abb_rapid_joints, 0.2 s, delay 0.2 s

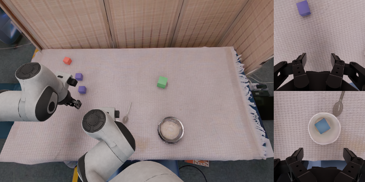R joints -13 1 55 -147 -3 148 -2, 330 50 115, 0 -1 -100, 2 -100 1, 85. L joints -15 -1 16 -143 1 142 -29, 465 258 150, -1 1 -100, -26 -96 0, 54. Camera 245 -70 858, 39 1 -92, 3 -100 0
T_ROB_R: MoveAbsJ [-12.9,1.5,54.9,-147.4,-2.7,147.8,-1.9], vmax, fine, tool0;
T_ROB_R: g_MoveTo 85.0;
T_ROB_L: MoveAbsJ [-15.1,-1.1,16.1,-143.0,0.9,141.8,-29.5], vmax, fine, tool0;
T_ROB_L: g_MoveTo 53.8;

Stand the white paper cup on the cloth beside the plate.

T_ROB_R: MoveAbsJ [-11.4,12.5,49.6,-145.9,-20.7,152.5,9.8], vmax, fine, tool0;
T_ROB_R: g_MoveTo 84.9;
T_ROB_L: MoveAbsJ [-15.0,-1.1,16.1,-143.0,0.9,141.8,-29.6], vmax, fine, tool0;
T_ROB_L: g_MoveTo 54.1;
